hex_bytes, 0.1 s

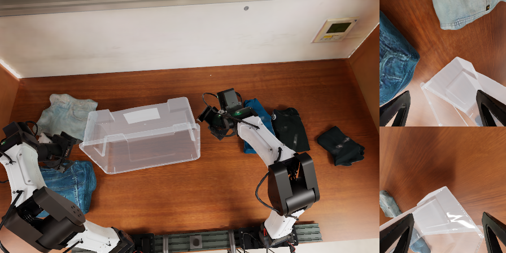R 53 841 355, -49 84 24, 68 54 -49, 79. L -417 804 237, 26 92 29, 40 -38 84, 79. Camera 955, -1 92 38, 100 1 0

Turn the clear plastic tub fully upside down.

8047B381A7F575C8AB2AC81F86382A8027867602A3
